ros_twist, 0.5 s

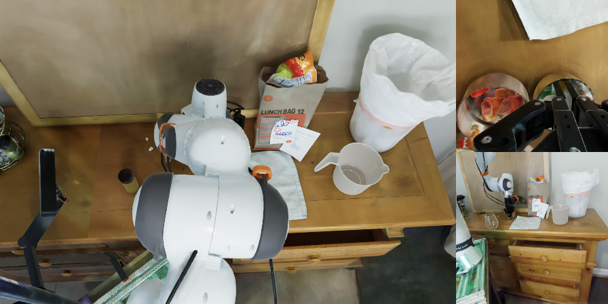R 316 375 799, -15 -4 -99, -71 -69 13, 7. Camera 55 -67 1871, 28 35 -89, 79 -62 0

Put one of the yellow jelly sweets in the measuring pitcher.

twist: {linear: {x: 0.009, y: -0.012, z: 0.150}, angular: {x: -0.01, y: -0.01, z: -0.20}}
gripper: {position: 0.000}
